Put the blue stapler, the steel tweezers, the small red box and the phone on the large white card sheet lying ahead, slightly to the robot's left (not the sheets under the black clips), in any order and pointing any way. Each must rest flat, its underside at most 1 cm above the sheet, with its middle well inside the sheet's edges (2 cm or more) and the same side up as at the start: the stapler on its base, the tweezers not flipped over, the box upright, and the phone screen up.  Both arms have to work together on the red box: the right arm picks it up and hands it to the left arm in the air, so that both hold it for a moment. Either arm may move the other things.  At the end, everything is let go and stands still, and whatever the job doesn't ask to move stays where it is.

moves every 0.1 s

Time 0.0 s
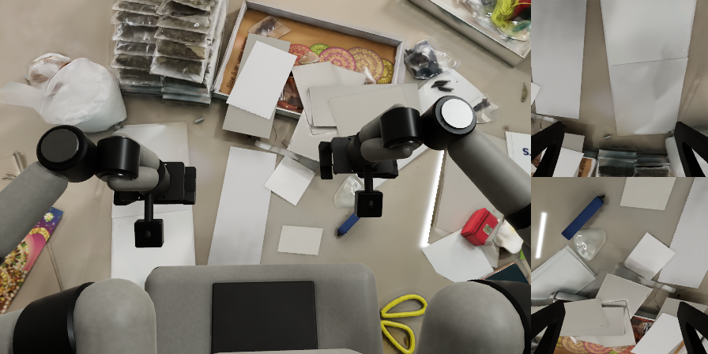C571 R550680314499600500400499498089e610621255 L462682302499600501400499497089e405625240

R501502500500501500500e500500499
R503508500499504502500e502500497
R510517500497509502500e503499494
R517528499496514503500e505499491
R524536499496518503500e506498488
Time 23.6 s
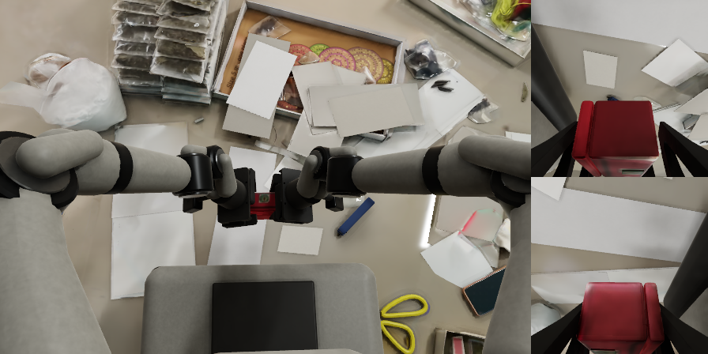C571 R515703303458591500501500400049e575588279 L506703303543590500497501600056e447588278

L497501499500500501460
L497501499500500501460
L497501499500500501460
L497501499500500501460
L498501499
L498501499
L498501500
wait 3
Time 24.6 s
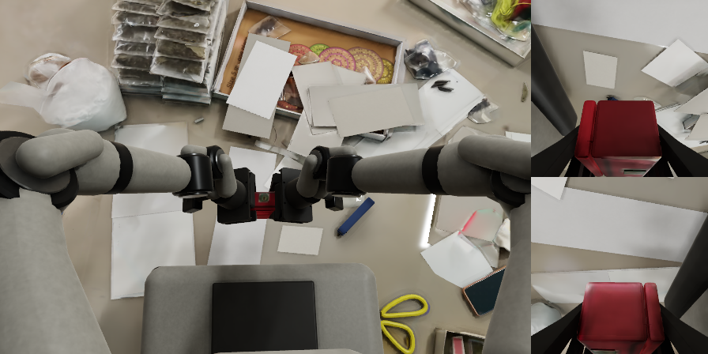C571 R514703303458591500501500400049e574588279 L505703303543590500497501600049e447587278

R500500500500501500523
R500500500500500500523
R500500500500500500521
R500500500500500500505 L503498500
L503499500
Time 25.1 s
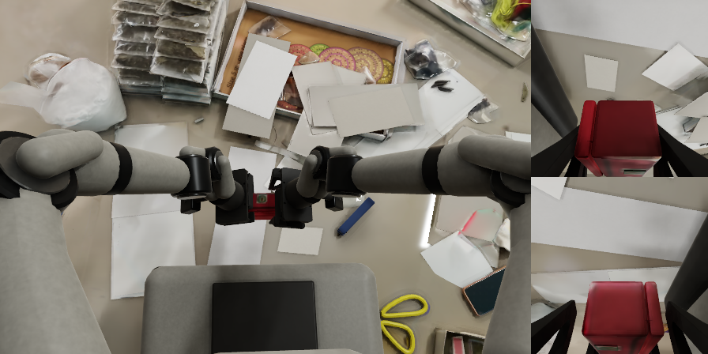C571 R514703303458591500501500400071e575588279 L504703302542591500497501600049e447587278

L502499501
L502499501
R509498500 L502499500
R518497500
R527497500500502500500
R530497498500503500500
R530497496500508500500e512489488
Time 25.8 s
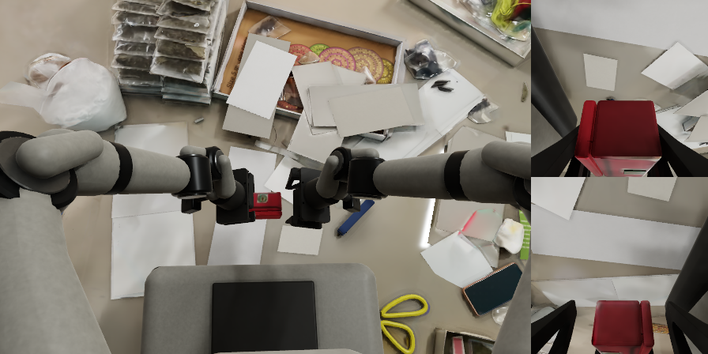C571 R525703302458591502497500400071e580586275 L505703303542591500497501600049e447587278

R530499496500513500500e515490487
R528499498501516500506
R527501498501517500506
R529503495500517500507
R530503495500517500500
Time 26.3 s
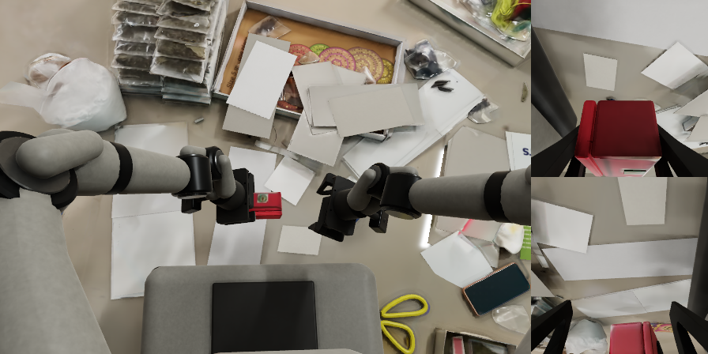C571 R539703300460591512471500404078e588584268 L505703303542591500497501600049e447587278

R529504495500517500506e527505478
R528505494500517501500e528507476
R530507491500517500506
R531508490500518500500
R528506492500517500506
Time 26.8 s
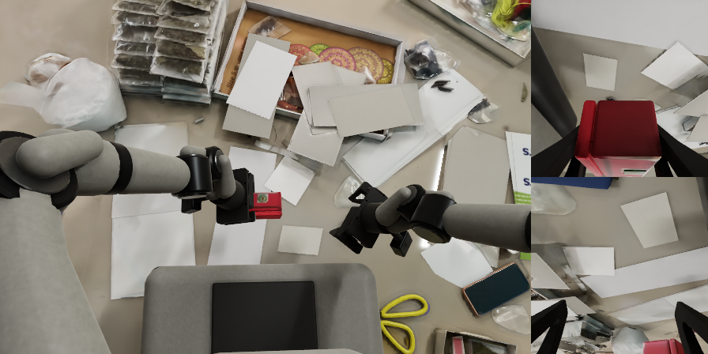C571 R553705298465591524444500417086e598585259 L505703303542591500497501600049e447587278

R528506493500517500500e520507476
R528506492500517500500e521508474
R531508489499517500500
R532509488499517500500
R530506492500517500500
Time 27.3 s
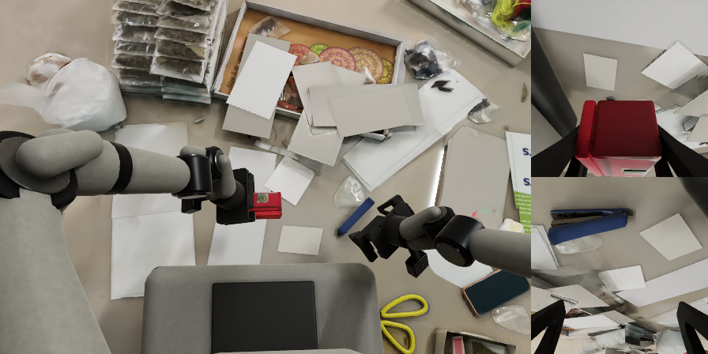C571 R567708295473591532423500436088e605587249 L505703303542591500497501600049e447587278

R529506492500517500500
R530507491500518500500e511505479
R531508491500518499500e511506480
R531508488499517499500
R529508486498517500500
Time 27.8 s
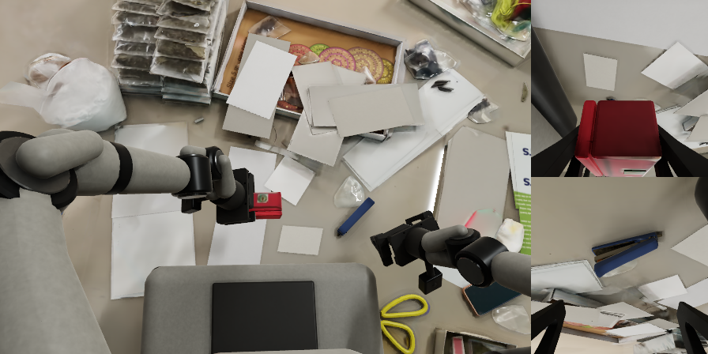C571 R581711291483591538408499461088e609588241 L505703303542591500497501600049e447587278

R529506491500517500500
R531507492500517499500
R532507492500517499500
R531507491500517499500
R531507490500517499500
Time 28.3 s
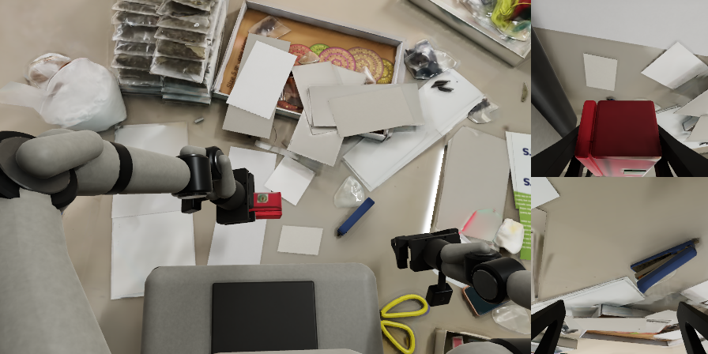C571 R594714287494591541401499489088e611589237 L505703303542591500497501600049e447587278

R531507490500517499500
R531507489500517499500
R530507489500517499500
R530507488500517499500
R530507488500517499500
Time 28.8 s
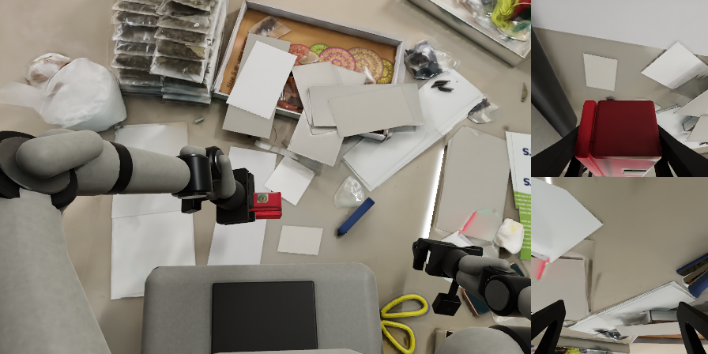C571 R608717283506591542402499518088e612590235 L505703303542591500497501600049e447587278

R531508487500517499500
R530508487500517499500
R529508486499517499500
R528507487499516499500
R529507487500516499500
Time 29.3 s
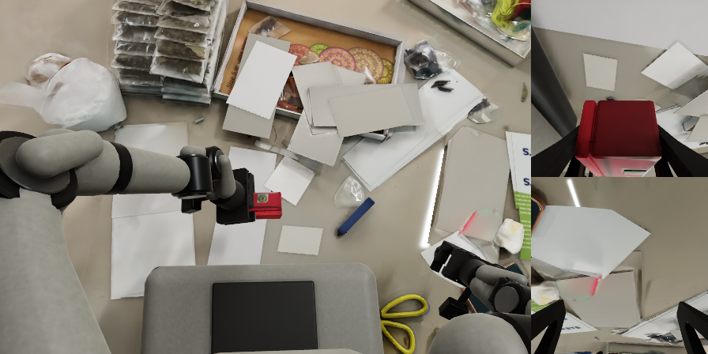C571 R622721277519591537411500545088e613593235 L505703303542591500497501600049e447587278

R529507487500517499500
R529507486500517499500
R528507486500516500500
R527507486500516500500
R527507486500516500500
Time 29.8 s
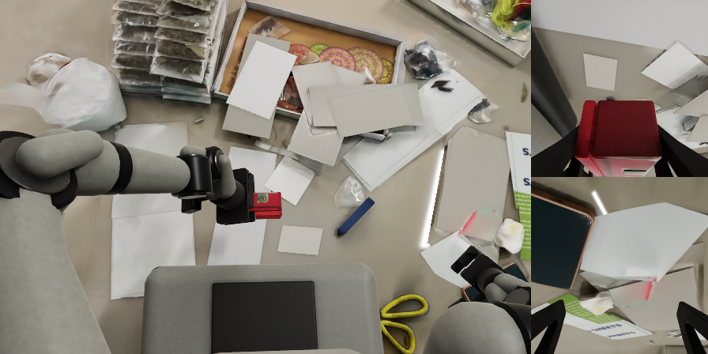C571 R636724271530591529428501570088e613596236 L505703303542591500497501600049e447587278

R527507488500516500500
R527508488500516500500
R525509487500515500500
R522511487500515501500
R520512488500515501500
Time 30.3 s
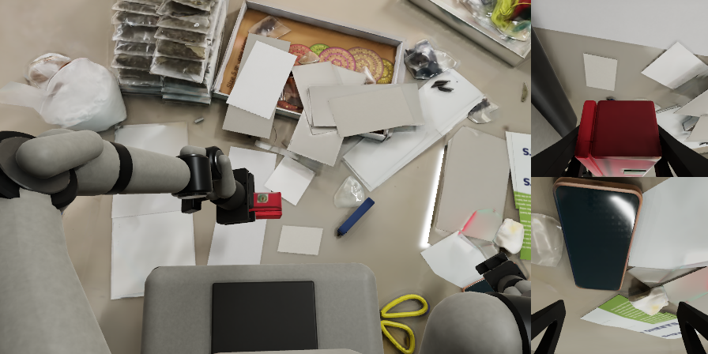C571 R651727265539590520452501588088e614600237 L505703303542591500497501600049e447587278

R511509493500509501500
R508509493500504501500
R508510494500504501500
R510510494500504501500
R506508496500503501500
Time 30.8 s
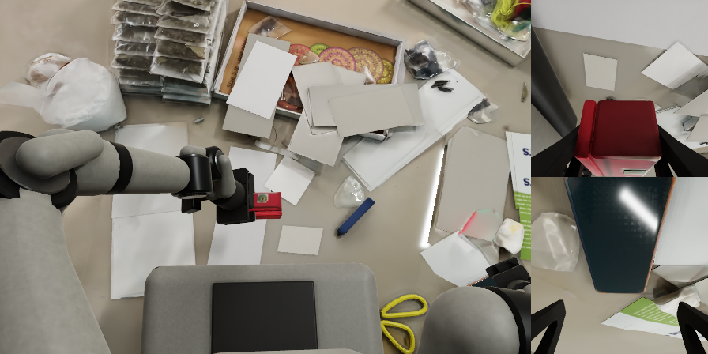C571 R657731262541590516460502592088e614605239 L505703303542591500497501600049e447587278

R502509498
R500509499
R499509500
R500508499
R500508499
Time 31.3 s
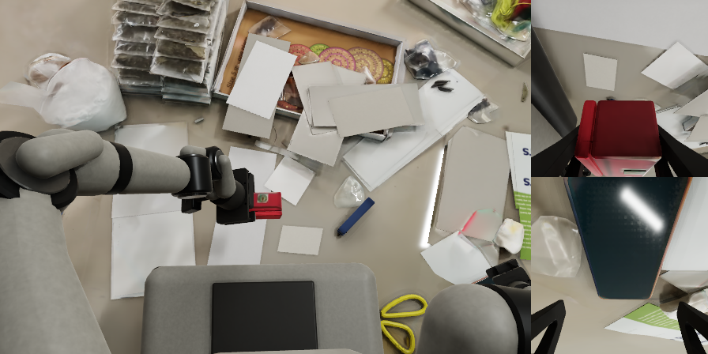C571 R659734262541590516461502592088e614608239 L505703303542591500497501600049e447587278

R500508499
R499507500
R498504501e502503497
R498502500e502501496
R498502495
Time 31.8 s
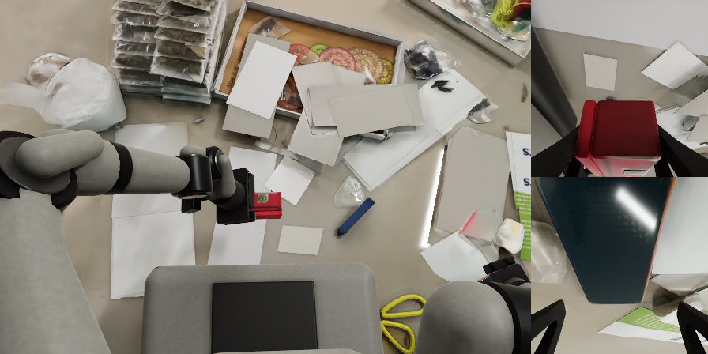C571 R658736264540590518461499592088e614611239 L505703303542591500497501600049e447587278

R500501492
R500501496
hold
hold
hold
hold
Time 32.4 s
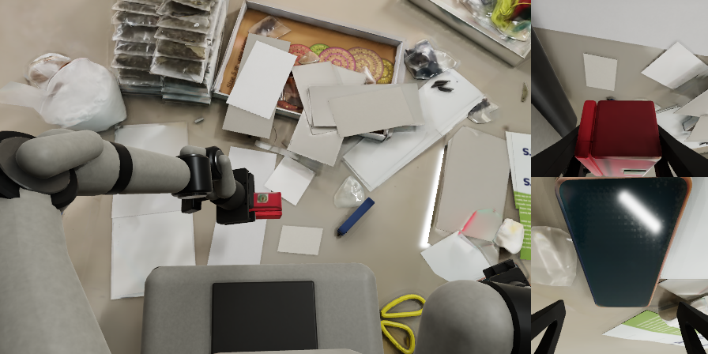C571 R658736262540590517461500592088e614611239 L505703303542591500497501600049e447588278

hold
L501501507500497499490e498503500
L501503526502488496490e494512501
L495508551503476494490e487523502
L476517570502463493490e481534500
L452527577500454494490e477542498
